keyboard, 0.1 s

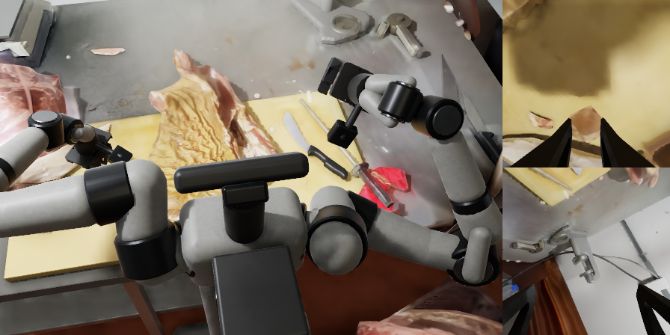R 189 662 680, -14 63 77, -91 -38 15, 89. L -373 954 692, 3 100 5, -41 6 -91, 24. Camera 1040, 0 81 59, 100 0 0

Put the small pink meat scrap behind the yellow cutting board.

L> w15 i1 q4 l1 x24
